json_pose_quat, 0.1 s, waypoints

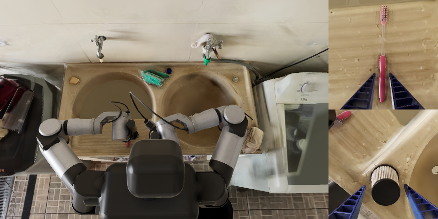R 231 -42 56, 12 13 -98, 75 -66 0, 78. L 246 143 -10, 3 1 -100, -4 -100 -1, 30. Camera 57 -43 1128, 30 -1 -95, -1 -100 1
{"right": {"position": [0.231, -0.042, 0.056], "rotation": [0.037, -0.908, -0.408, -0.082], "gripper": 0.078}, "left": {"position": [0.246, 0.143, -0.010], "rotation": [0.004, -1.000, 0.022, -0.014], "gripper": 0.030}}

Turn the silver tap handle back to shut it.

{"right": {"position": [0.230, -0.042, 0.069], "rotation": [0.039, -0.909, -0.406, -0.085]}, "left": {"position": [0.247, 0.144, -0.007], "rotation": [0.004, -1.000, 0.022, -0.016]}}
